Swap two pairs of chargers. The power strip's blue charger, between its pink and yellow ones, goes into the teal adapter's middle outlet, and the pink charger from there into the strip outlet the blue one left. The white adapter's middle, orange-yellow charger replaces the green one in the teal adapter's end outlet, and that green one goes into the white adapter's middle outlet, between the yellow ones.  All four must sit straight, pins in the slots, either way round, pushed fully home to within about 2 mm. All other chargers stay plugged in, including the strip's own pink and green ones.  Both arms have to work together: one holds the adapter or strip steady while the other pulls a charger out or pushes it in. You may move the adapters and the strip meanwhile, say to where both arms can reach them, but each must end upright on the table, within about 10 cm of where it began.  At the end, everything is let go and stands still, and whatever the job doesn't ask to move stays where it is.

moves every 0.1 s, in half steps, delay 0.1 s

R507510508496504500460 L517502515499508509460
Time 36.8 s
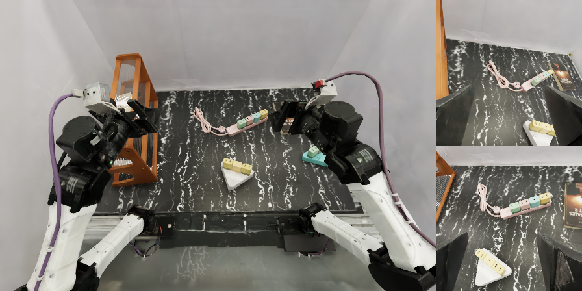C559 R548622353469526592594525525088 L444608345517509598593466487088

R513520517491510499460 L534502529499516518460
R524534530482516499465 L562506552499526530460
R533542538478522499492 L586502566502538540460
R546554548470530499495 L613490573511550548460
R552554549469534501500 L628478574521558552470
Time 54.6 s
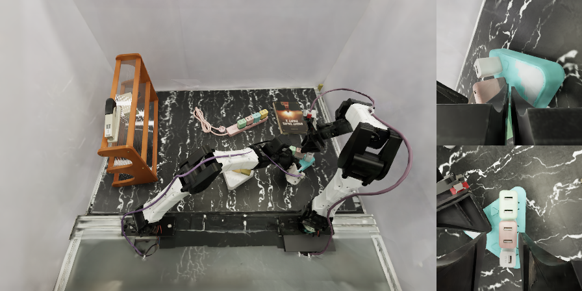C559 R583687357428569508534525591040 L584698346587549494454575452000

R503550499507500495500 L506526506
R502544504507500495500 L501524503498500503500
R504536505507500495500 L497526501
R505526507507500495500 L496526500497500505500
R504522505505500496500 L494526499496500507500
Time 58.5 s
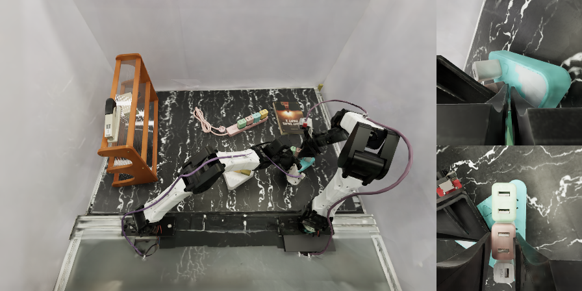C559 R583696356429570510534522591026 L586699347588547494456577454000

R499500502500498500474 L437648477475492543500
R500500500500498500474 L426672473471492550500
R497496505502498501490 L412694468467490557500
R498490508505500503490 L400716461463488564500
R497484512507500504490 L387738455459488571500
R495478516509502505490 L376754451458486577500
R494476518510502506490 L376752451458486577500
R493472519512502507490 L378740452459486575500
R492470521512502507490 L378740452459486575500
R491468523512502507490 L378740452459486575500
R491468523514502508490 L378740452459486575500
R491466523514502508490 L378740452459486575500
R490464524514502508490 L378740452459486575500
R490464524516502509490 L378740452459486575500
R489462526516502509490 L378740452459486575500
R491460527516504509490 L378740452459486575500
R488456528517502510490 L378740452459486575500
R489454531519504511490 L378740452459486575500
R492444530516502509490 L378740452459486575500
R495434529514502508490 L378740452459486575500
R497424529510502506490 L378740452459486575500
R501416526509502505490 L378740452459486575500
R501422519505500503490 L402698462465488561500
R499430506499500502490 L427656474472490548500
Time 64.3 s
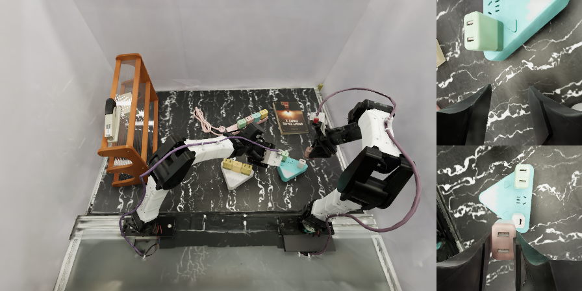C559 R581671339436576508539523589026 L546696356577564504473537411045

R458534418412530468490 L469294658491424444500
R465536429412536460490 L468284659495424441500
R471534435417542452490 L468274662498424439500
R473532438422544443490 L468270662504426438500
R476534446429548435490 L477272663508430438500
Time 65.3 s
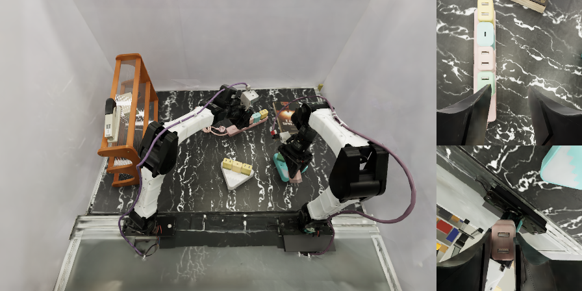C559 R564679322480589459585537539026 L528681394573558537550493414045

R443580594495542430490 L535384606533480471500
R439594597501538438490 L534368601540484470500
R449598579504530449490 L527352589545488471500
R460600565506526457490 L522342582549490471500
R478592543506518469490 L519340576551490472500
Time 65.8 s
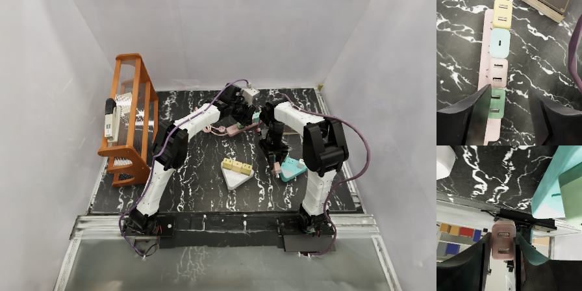C559 R551693337500590456597510522026 L531687400570561537555486418045

R490584529507514476490 L518342573551492472500
R498572520507508483490 L519342571551492472500
R505564512505506487490 L519340571551492472500
R507550504503504488490 L520346569551494472500
R509540496498502487490 L519362559546496473500
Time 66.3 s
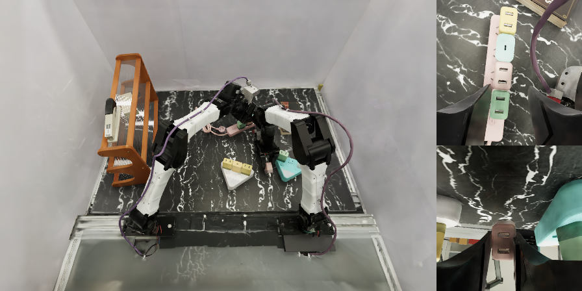C559 R549703342502591460598505517026 L531683403570558542557489419045

R510530494498502487490 L521382544539498476500
R511526493497500489490 L520400533534500481500
R511524493495500488490 L523418525529502482500
R510524490495500488490 L521442519522502485500
R510520490495500488490 L517468515515502490500
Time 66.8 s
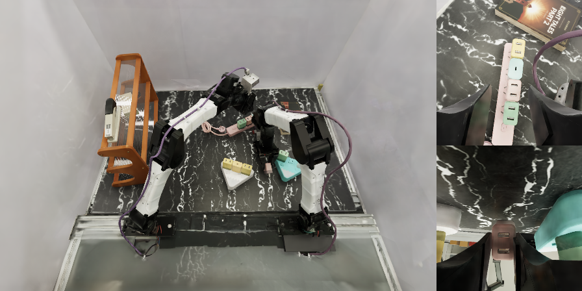C559 R549705342504591460599503517026 L532670408573546550558495419045

R507514492498500492490 L513488510510502494500
R503504499 L511498504506502497500
L508504502
L505510499
L503516495
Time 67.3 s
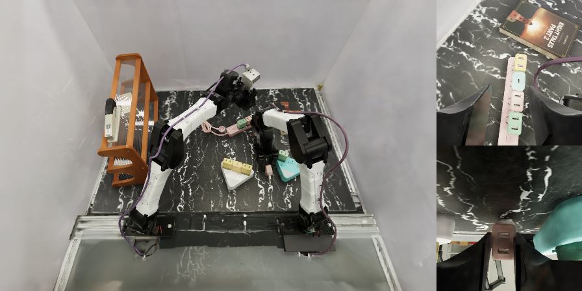C559 R550707341507591458599500517026 L533666410575540553558498419045

L501518494
L500520496
L498518496
L498518496
L498518496
R501500503502500501517 L499518495
R501500503502500501517 L500518496
R501500503502500501516 L499514497
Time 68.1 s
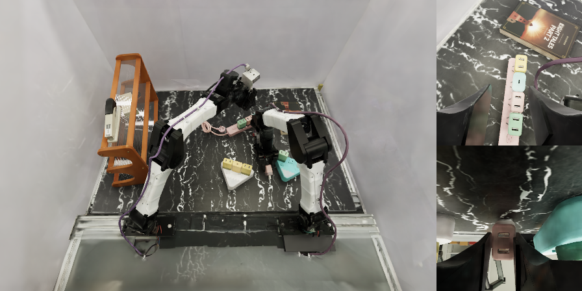C559 R550707341508591459599499517040 L533667410575541552558498419045

L498508499
L498508499
L501508498
L501506498
L501506498
L498506499
R499482497 L500506500
R499464497 L500506500
R498436499 L501506498
R498406499497500501500 L501504498
R504368489508498507500
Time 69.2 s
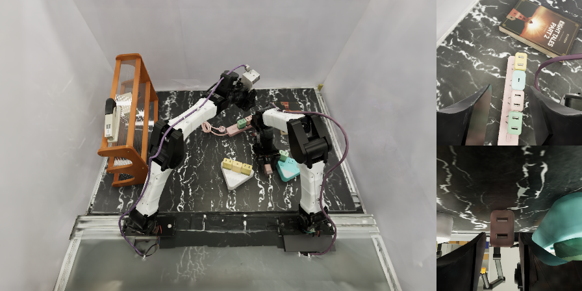C559 R550704341509590458599499517042 L533667410575541552558498419045

R513342470514494513500
R510350478529486522500
R501370498542478531500
R489402526551472536500 L504510500500502500500
R479422548558466540500 L511516502499504502500
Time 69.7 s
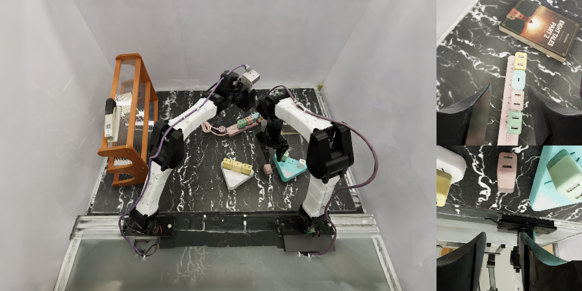C559 R551679340499597478597506525042 L533668410575541552558498419045

R471424569565464540500 L518528501499506502500
R465418584573460542500 L525536501499508502500
R463402587579460539500 L532534500502510501500
R463388592583458537500 L539522500505512499500
R462374589587460534500 L542512499508514498500
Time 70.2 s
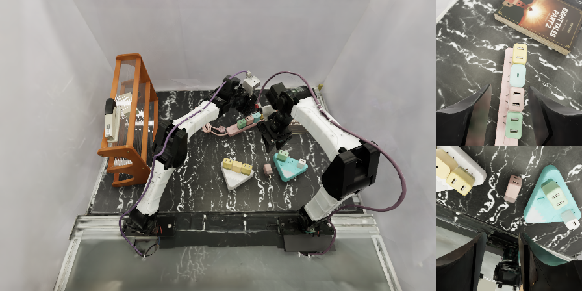C559 R547667349481598510587512547042 L535678409575546548556496417045

R463366587588460532500 L541508501509514496500
R466370582583462528500 L538504502510512494500
R465374579581466524500 L535502504510512494500
R463392583574470520500 L532494505510510494500
R461408584569474517500 L533488507513510494500
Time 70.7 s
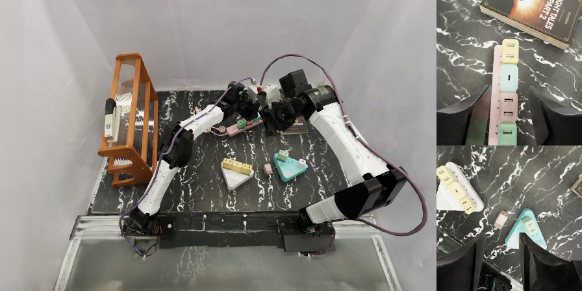C559 R544650359464583542575500566042 L540686408577548542551495414045

R462436582556478514500 L531484506513508494500
R463462576547484511500 L529482505513508494500
R470474556534488508500 L528480507511508493500
R477476544525490508500 L525480508512508491500
R483470534521494508500 L523474509512506491500
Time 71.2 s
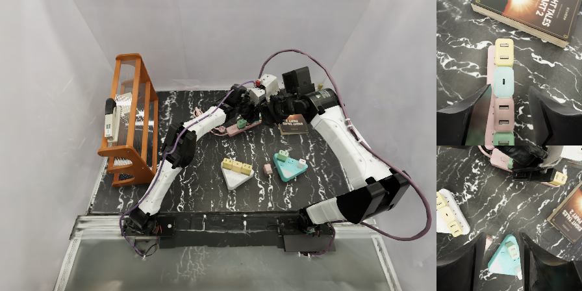C559 R540646368458573553571490570042 L542689407578548540548496412045

R484472528519494507500 L518472508511504493500
R483476525517494507500 L516472509511504493500
R486476524515494506500 L516474509511504493500
R488480521513496505500 L517474507511504493500
R489484515509496505500 L517474507510504494500
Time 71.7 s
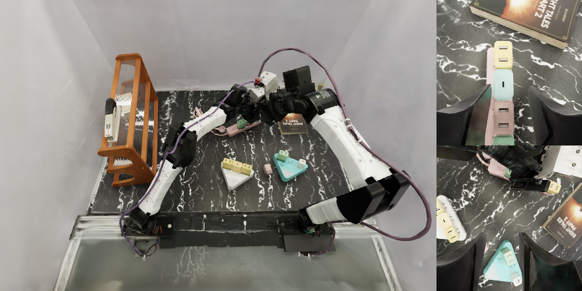C559 R539644370455569556569487571042 L543689407578547540547497412045

R492490509507498504500 L514476508508502493500
R497494505 L510482506507502495500
L505488503
L502494501
R502504497
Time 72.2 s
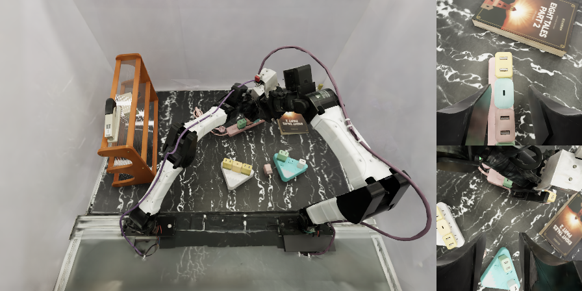C559 R538642372453566558569486571042 L545686408580543541546499411045

R502504497
R503504495
R502504497
R502502497
hold
hold
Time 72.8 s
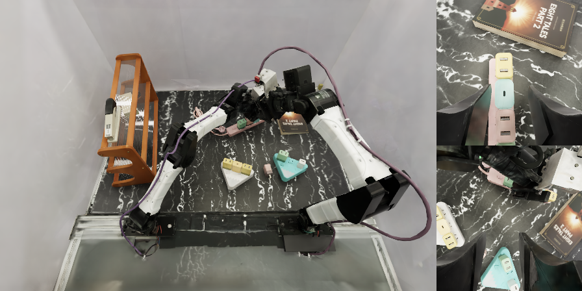C559 R538643372453567558569486571042 L545686408580543541546499411045

hold
L501510503
L501520505
L505528507
L506536510
L506546510
L504548509
L505542507
L503542506
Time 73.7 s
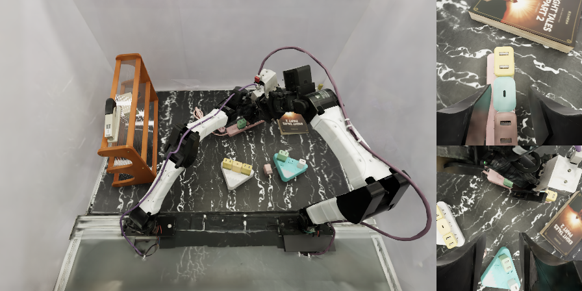C559 R538643371453567558569487571042 L545692409580544541546499411045

L501548503
L498558499
L497558498495500504500
L495550497495500504500
L495538497495500504500
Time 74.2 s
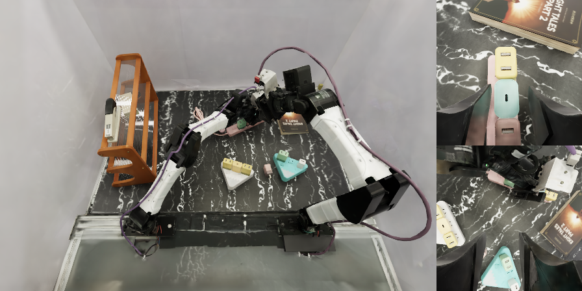C559 R538643371453567558569487571042 L546696410581542541546500411045

L497530498
L497528498
L497528498
L497526498
L497524498
L497518498
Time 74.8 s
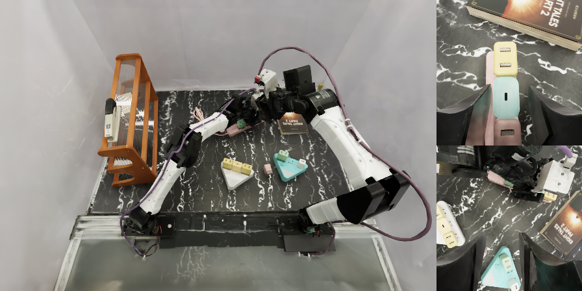C559 R538643371453567558569487571042 L546699410580543541546499411045

L497510498
L497506498
L497506498
L497508498
L498508496
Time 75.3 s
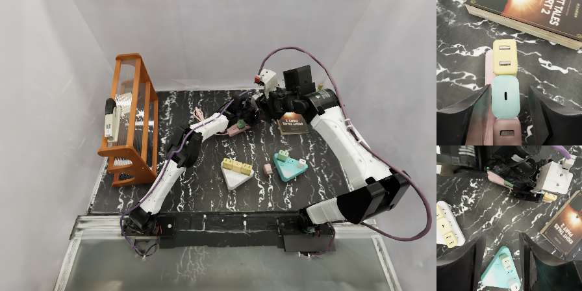C559 R538643371453567558569487571042 L546699410581543541545500411045

L498508496
L497508498
L495508497
L497508498
L498508496
L497506498496498502460
L496506500496498502460
L495506501496496502466
L496508500496498502473
